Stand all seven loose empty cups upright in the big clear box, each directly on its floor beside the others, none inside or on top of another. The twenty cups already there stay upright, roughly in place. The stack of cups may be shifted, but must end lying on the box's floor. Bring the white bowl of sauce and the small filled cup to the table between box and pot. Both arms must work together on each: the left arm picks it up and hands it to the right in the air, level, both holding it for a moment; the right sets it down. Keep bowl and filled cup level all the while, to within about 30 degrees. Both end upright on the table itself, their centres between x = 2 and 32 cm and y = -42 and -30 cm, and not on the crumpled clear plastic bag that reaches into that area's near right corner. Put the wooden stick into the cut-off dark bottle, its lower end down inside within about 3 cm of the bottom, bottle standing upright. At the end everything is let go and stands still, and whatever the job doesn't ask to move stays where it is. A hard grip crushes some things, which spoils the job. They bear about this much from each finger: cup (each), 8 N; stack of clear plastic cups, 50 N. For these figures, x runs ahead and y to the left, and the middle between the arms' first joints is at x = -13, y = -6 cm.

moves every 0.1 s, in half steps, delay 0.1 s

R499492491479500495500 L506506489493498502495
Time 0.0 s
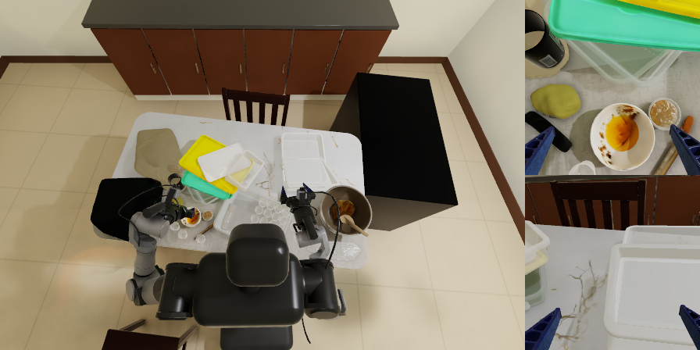C566 R543772367482526595598504517104e570763242 L411773341514583555597501474103e391752255

R497484484458500492500 L512512479486498504495
R494462487457500491500 L521516465479498505488e465464515
R496466486455500488500 L526522452470496506490e457454521
R499466485455498488500e528466665 L526528444465498509484
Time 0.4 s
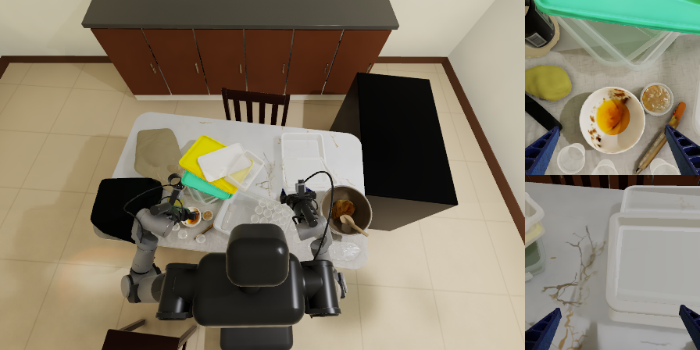C566 R543771362486560579599503515104e575761262 L415777333510591541598500478090e386746259

R501466485457498489500e529442659 L530526445466498507488
R507472487455500488500 L528528444465496509484e457430542
R505476485453500488500 L527530442465496509489e467432550
R524474475463504485500e584340581 L526532444465496509484
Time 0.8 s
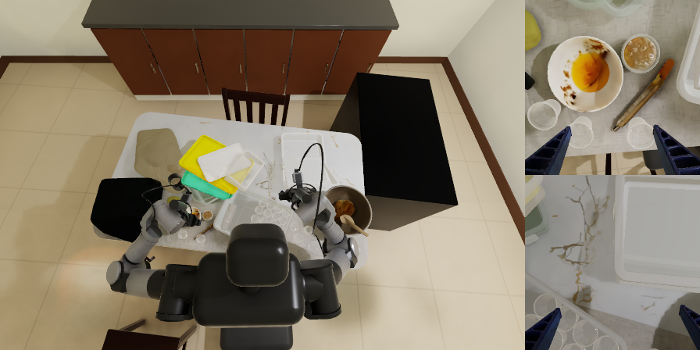C566 R542766357490585552599502515104e587743289 L421783321504599516598499482069e380736268

R520468462473508493500e549378543 L527534448465496509488
R529466436470512496500 L524538456479498505493e497476527
R540464419463516495500 L518542460495500502500e491486495
R538472435470514496500e532410494 L515536465
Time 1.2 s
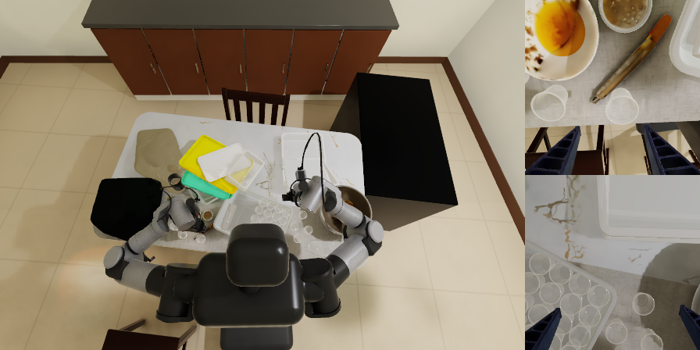C566 R548759343497596529600502506104e599718297 L426791311500600501599500485057e378731274

R531480454480512497500e523436489 L512528472
R514490478490506499500 L508514488e495486502
R503496497 L506504496e494482506
hold
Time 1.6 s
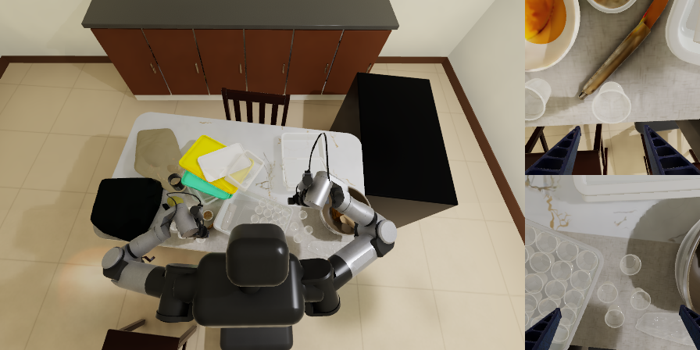C566 R552756338499598521600501501104e603708296 L428795308500600500599500484057e377730272

hold
hold
R495526490500484500492 L501512498
R492552480502468501492 L501526498
R488588462502448501480e533506448 L500540494e496490501
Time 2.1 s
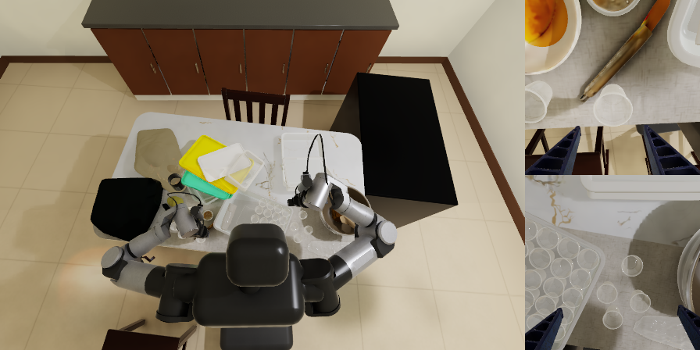C566 R551762336496598521599501514097e605710293 L428797308499600501599501484057e377729272

R485612452504432501484e535508436 L502546494e497488503
R487624442502428501476 L494540498497500501495
R483624441502428501483 L499532497497500501495
R487598453500446500484 L501530498500500500493
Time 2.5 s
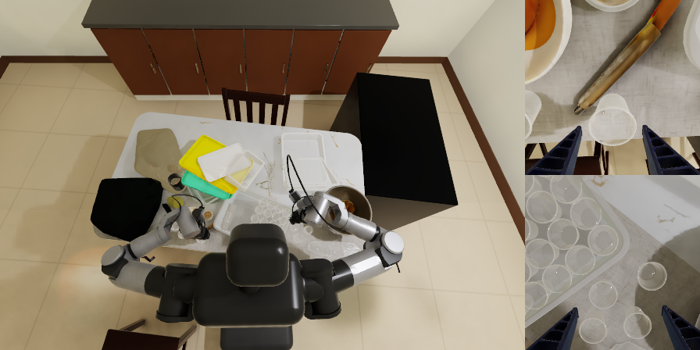C566 R547786327484597521577499564067e610714282 L428805308499600500599501484053e377729272

R490572462497462501491 L501530496500500500495
R495536483499482502495 L499518497498500499487e499496504
R501512492 L501506496498500499489e498490506
L497498503502500501495
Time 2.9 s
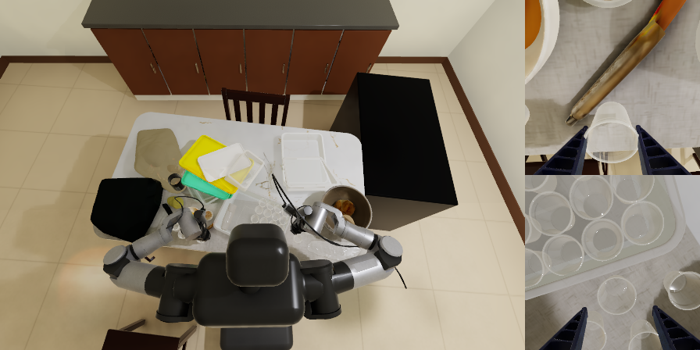C566 R546795322480597517566500575058e611718278 L428809307500600500599500484041e377730272

hold
hold
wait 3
L500478500
L500456500
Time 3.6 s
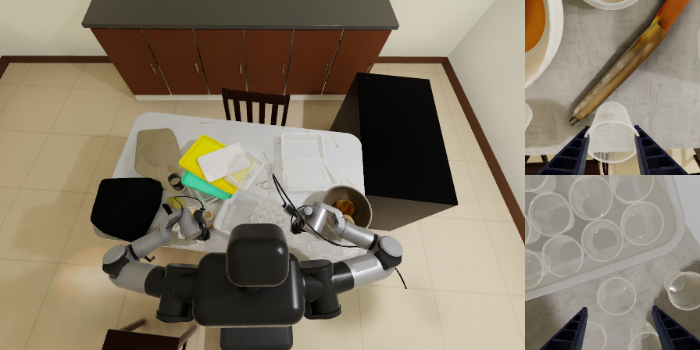C566 R546795322480597517566500575058e611718278 L428807307500600500599500484041e377728273

L505426504
L507406505
L507420509
L505440510e494446528
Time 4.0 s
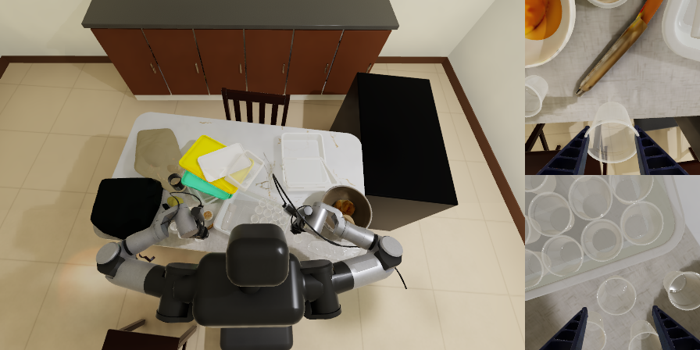C566 R546795322480597517566500575058e611718278 L429791307500600500599500484041e375721275

L502468505e495458520
L499492504
hold
hold
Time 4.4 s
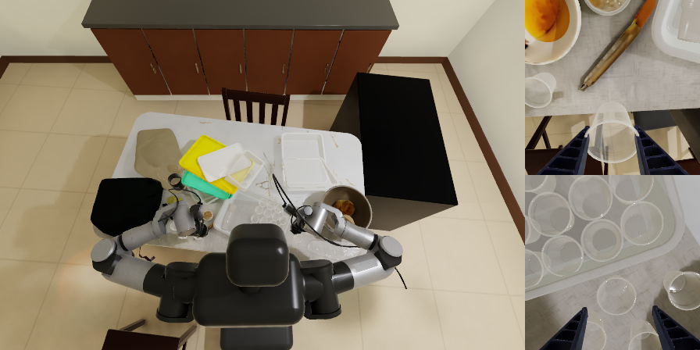C566 R546795322480597517566500575058e611718278 L429787308500600501599500484041e376718280

hold
L520500505498498499500
L539500510
L567502520500496500500
L587502524e562528588
L601502527500496500500e574516596
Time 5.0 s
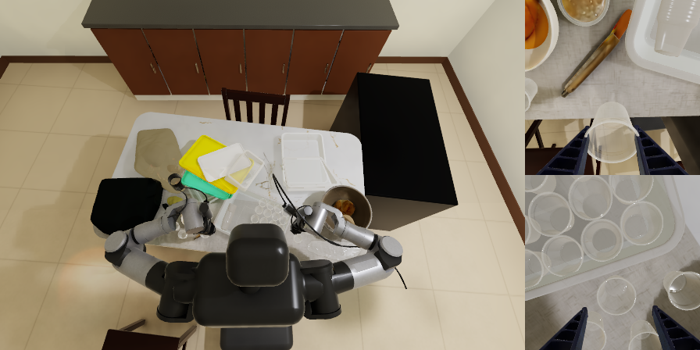C566 R546795322480597517566500575058e611718278 L442788311500600500599500487041e384724290

L604502530
L598510528500498500500
L592516526500496500500
L565520519e559492544
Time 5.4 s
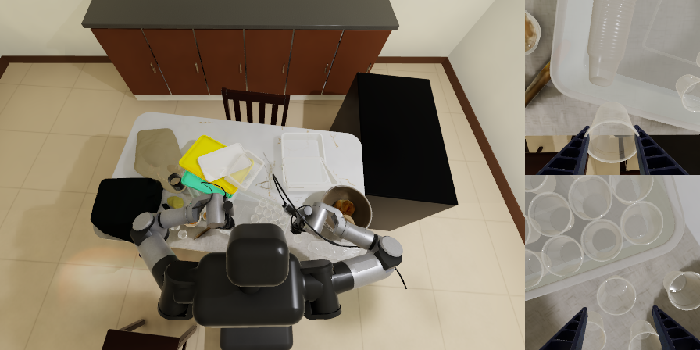C566 R546795322480597517566500575058e611718278 L463790317500600500600500491041e399728305

L542522513e535478534
L516514508
L506504502
hold
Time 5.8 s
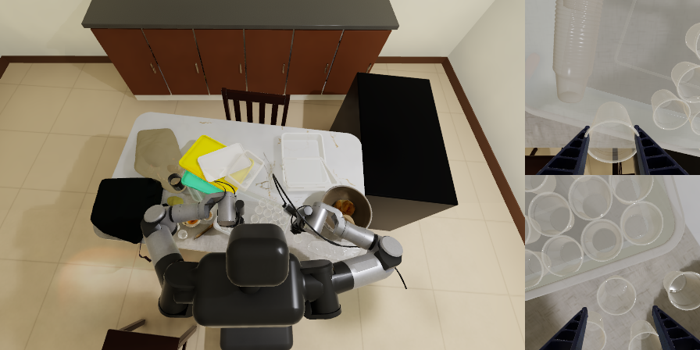C566 R546795322480597517566500575058e610718278 L468793318500600500600500491041e406728309

hold
R498512499 L502518501
R496526499 L502536501
R493540495 L502544494
R492546497 L501542496e501492504
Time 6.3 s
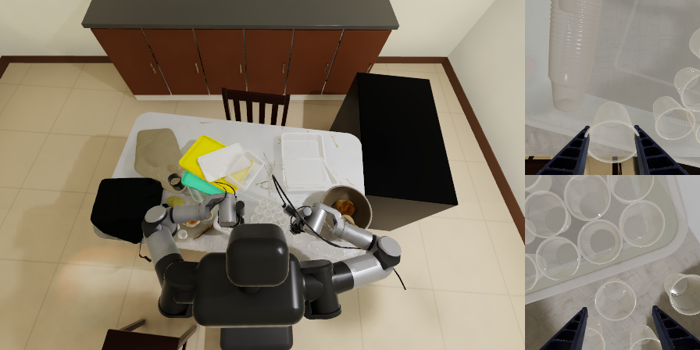C566 R546799323481596518566499575058e610721278 L469798319500600500600500491041e406729309

R495540496498498499495 L499538496e500486506
R498534495498498499495 L493534502
R499530497499500502493 L497532501
R497528497499500502495 L501532498
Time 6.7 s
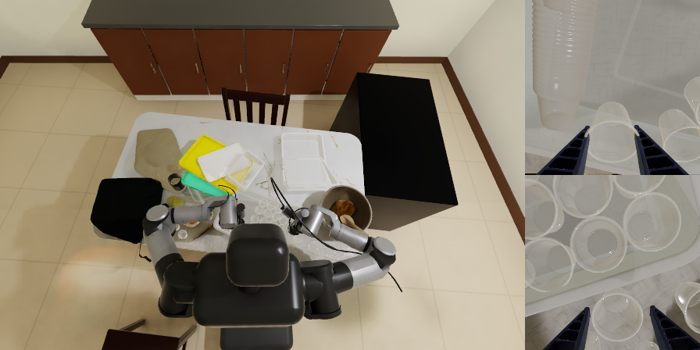C566 R545807323480596517566500575052e608725277 L469806319500600500600500491041e406729309

R499516497498500499487 L501520498500500500506
R497506497498500499489 L499506496500500500506
R498500499500500500494
R498500499
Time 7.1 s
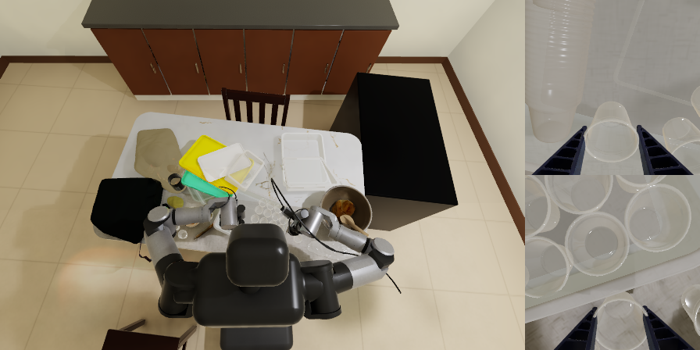C566 R545809323481597517566500575040e608726277 L469808318500600500600500491046e406730308

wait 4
R499478497 L500482500
R499456497 L500464500
R496424505 L498440506
R494404506 L494424504e491444518
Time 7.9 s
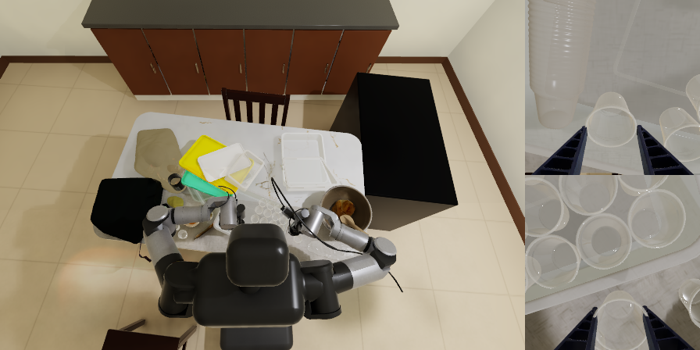C566 R545800321481597516566501575040e609722278 L468801317500600499600500491046e405726309

R493416508 L495430507e491442518
R494438506 L495442507
R496468505 L497468503
R498488506 L501488504
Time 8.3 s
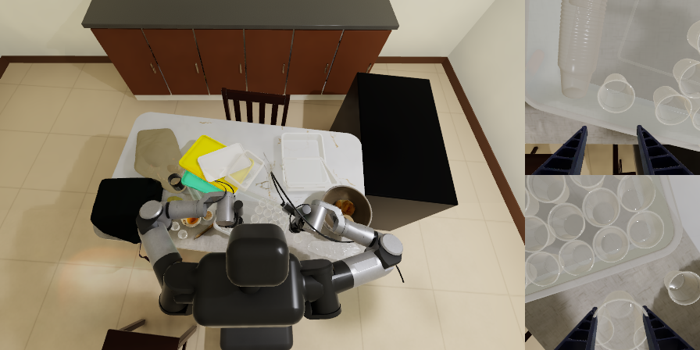C566 R543787322480597517566500575040e610716281 L467790318500600500600500491046e404719312

hold
hold
hold
R477500500500496500500 L475498500500498500500
R451500502500492500500 L452500498500496500500
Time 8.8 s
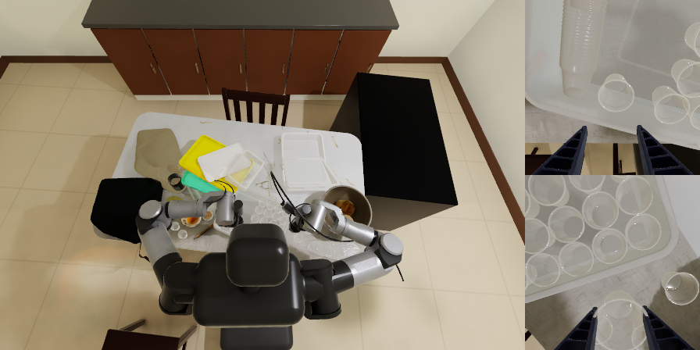C566 R542787322481597517566500576040e607718284 L465789318500600500600500491046e400717309

R411500500500486500500 L418502492500494500500
R385500502500482500500 L391502489500492500500
R372500501502478501500 L377504488497490501506
R372502501502478501500 L377504488498492499506
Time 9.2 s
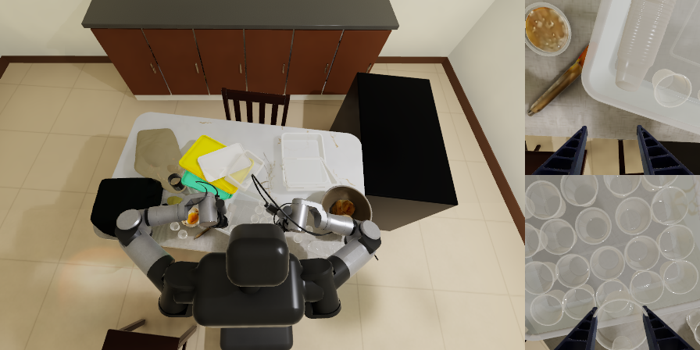C566 R520787322479597515556500583040e592727299 L444790317499600500600501496048e385710297

R371502499500480500500e388506581 L375502487500492500506
R372502501500480500500e384488576 L373502487500490500500
R376508503501480498500 L379510489500490500500
R379514501501482498500 L380516491499490502500
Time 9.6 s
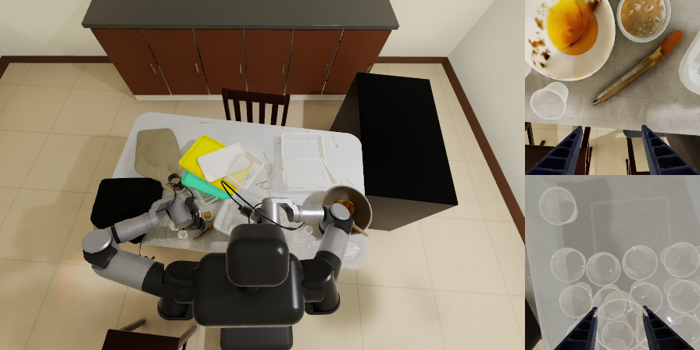C566 R492788322476596511543500590040e570730313 L418791315500600501600500502054e373697279

R412520503501490498500 L410522491499492502500
R441526505e448488515 L437528492
R473518503e480486510 L470518496
R495504502 L488506498
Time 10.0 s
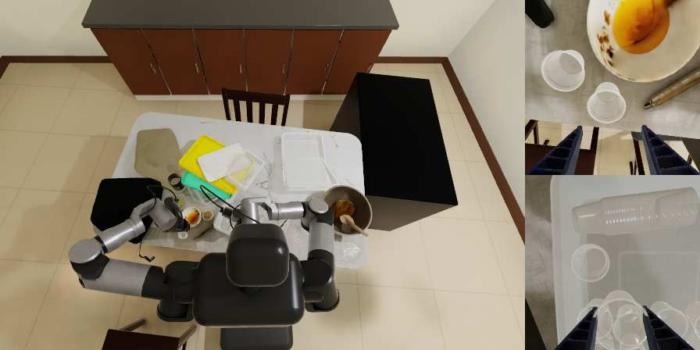C566 R478792322476597510539500592040e555730317 L404795313499600500600501505054e371691271

R502502501
hold
R500520500 L498514499
R498538499 L498528499
R499546497 L501540496
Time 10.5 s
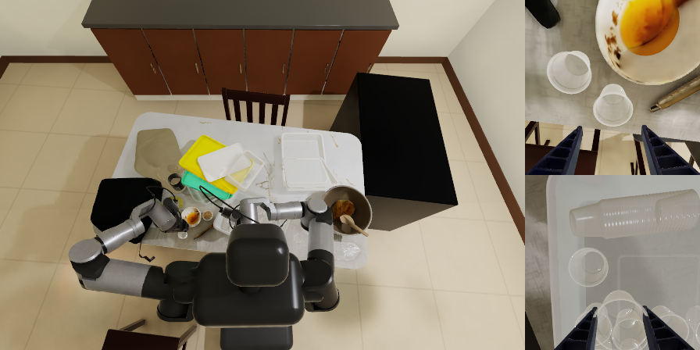C566 R478795323476597511539499592040e555731317 L404797314499600501600501505054e371693272

R499542497 L501546496
R499540497 L502542494
R499538497 L501534496
R501536498 L501528498498500499494
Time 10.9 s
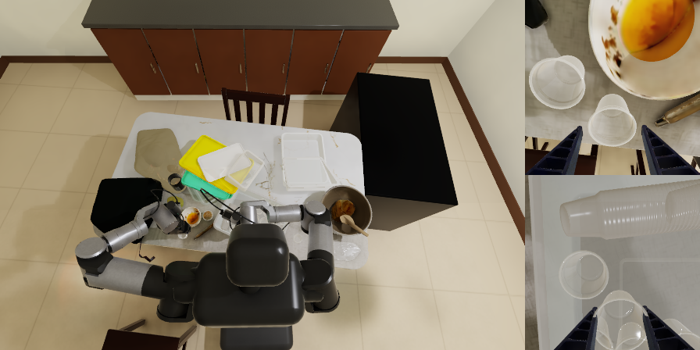C566 R478804323476597511539499592040e555734315 L404805313499600501600501505054e371698273

R501534498 L501528498498500499494
R501520498500500500507 L500518500500500500486
R501506498500500500507 L501506498500500500489
L500502500500500500495
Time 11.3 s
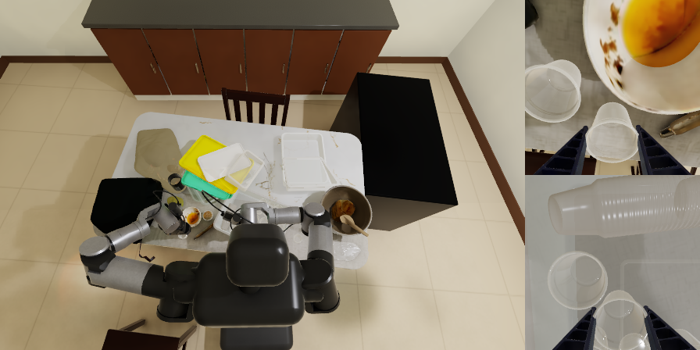C566 R478808322477597511539499592046e555736314 L404809313499600500600501505040e371700274

hold
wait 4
R500482500 L503478499
R500464500 L503456499
R502440505 L502422505
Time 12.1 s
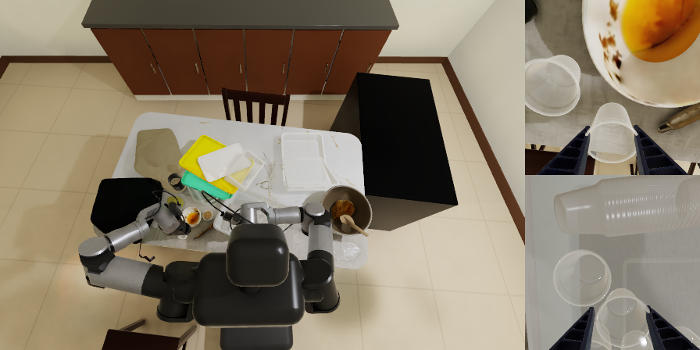C566 R478804322476597510539500592046e555734315 L404805312499600499600501505040e371697273

R507424505 L506402506
R506428506 L506416508
R504440506 L506438508
R502468505 L503468503
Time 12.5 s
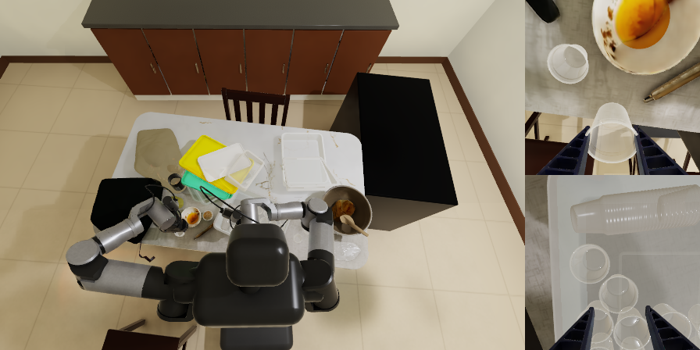C566 R479791322476597510539500592046e555730317 L406789313500600499600500505040e371688270

R501490504 L501488504
Re505490504
Re503490503
hold
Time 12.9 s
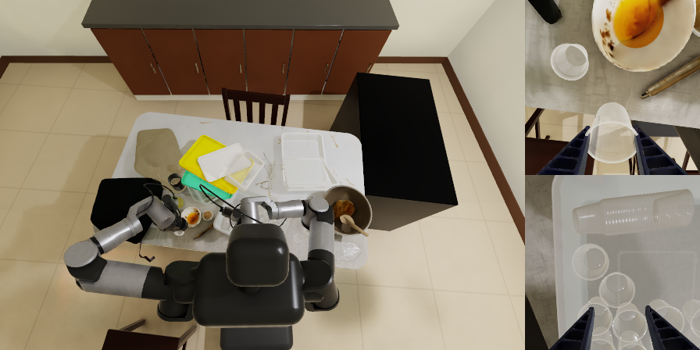C566 R479790323476597510539500592046e556728318 L406788313500600500600500505040e372687270

hold
hold
R526500505500498500500 L525498507500510500500
R550500509500496500500 L548498513500520500500
R588502516498496499500 L591500524501534498500
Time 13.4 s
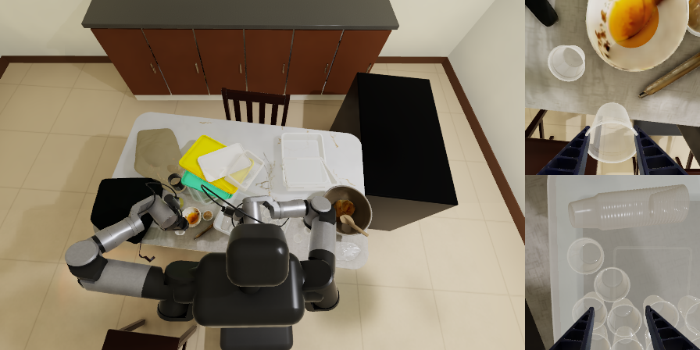C566 R484790324476597510537499593046e563726317 L410787314499600500600501498040e373692275

R612502521497494501500 L616502531501544498500
R625502523500494500505 L634500535501548498500
R626502521500494500505 L632500534501548498500
R628502522499494502505 L632502534501550498500e585574602
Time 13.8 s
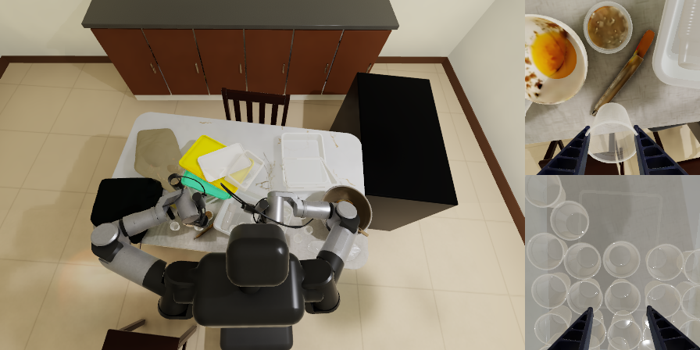C566 R510790329476597508532500595050e585721308 L436787321500600500593500464040e382706293

R627502524499496502500 L628502535500550500500e600558595
R627502524500496500500 L630500534500548500500
R629502525500496500500 L628502535502548501500
R629508527500498500500 L626508534500546500500
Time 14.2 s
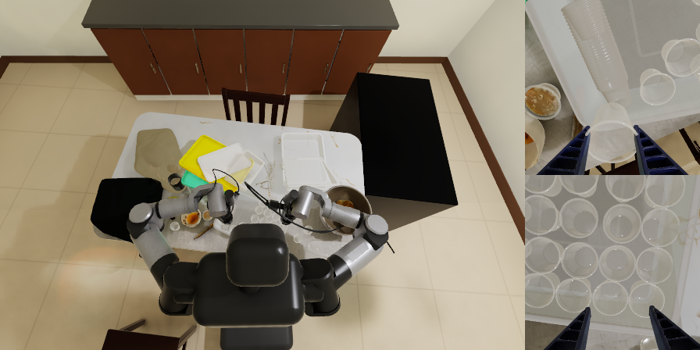C566 R537790333475596507525500597053e603712294 L464788327500600500573500432040e404716311

R627514526501498498500 L621512535500542500500
R595522519e523490459 L589520525502524501500e589494531
R563526514e511506474 L558528516500506500500e560492517
R528516506 L525520509
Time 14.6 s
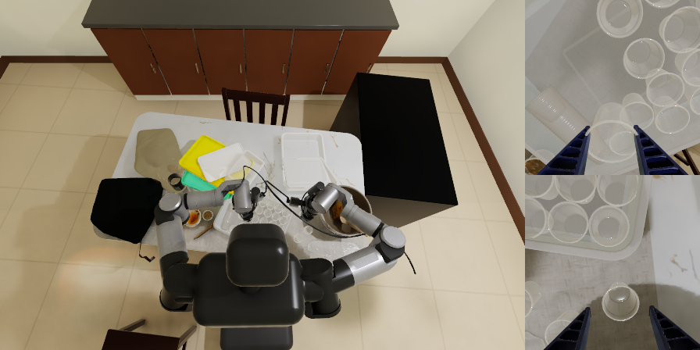C566 R557794337475597507523499597053e610707285 L483792333500600500558500419040e422717319

R510504501 L508506503
hold
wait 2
R498514499 L503520499
R498526499 L503538499500502500500
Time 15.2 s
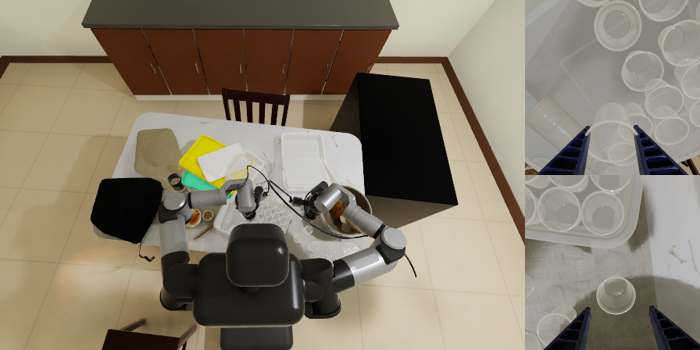C566 R558795338475597507524499597053e610708284 L485793333500600501558500419040e424718319

R497540497 L499544497
R497548497 L499540497
R497544497 L499538497
R499534497 L499536497
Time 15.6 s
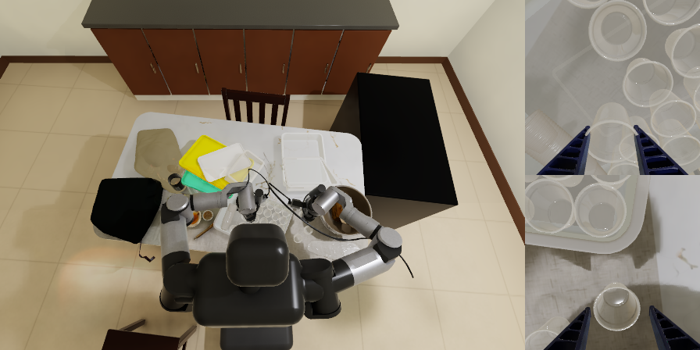C566 R557804337475597507524499597053e609713284 L485802333500600500557500418040e425722319

R498528499500500500495 L501534498
R499530497498500499495 L501534498
R501518498497500501488 L499522497500500500507
R500506500500500500490 L499508497500500500507
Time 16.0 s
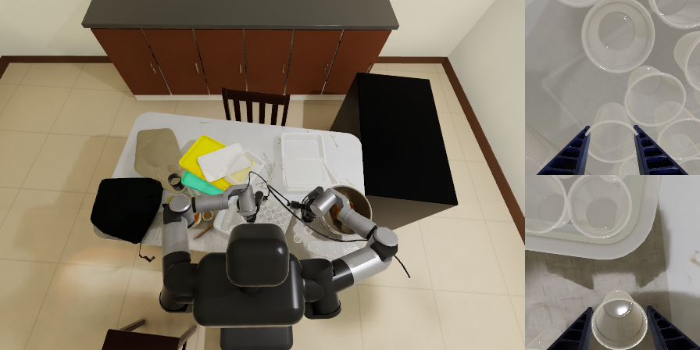C566 R557809337475597506524500597044e608716285 L484807333500600500557500418042e426724318

R502500501500500500495
hold
hold
hold
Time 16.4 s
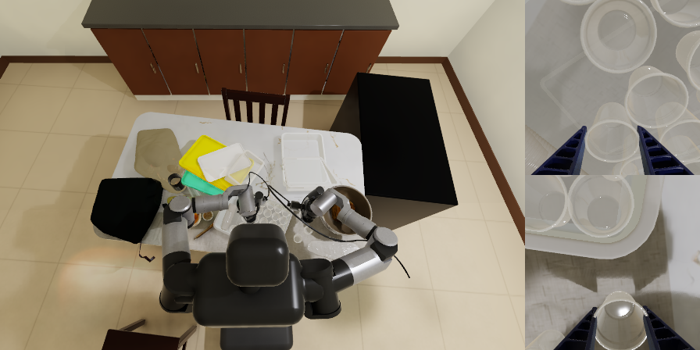C566 R557809337475597506524500597041e608715285 L484808333500600500557500418046e426724318

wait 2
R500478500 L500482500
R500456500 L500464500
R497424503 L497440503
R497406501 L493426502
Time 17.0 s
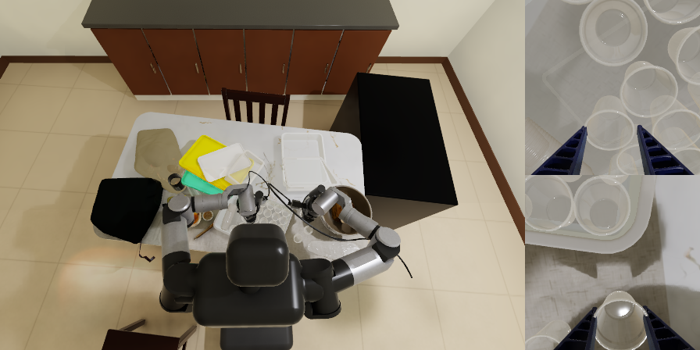C566 R557800337475597505525501597041e609711284 L484801332500600500557500418046e425721319

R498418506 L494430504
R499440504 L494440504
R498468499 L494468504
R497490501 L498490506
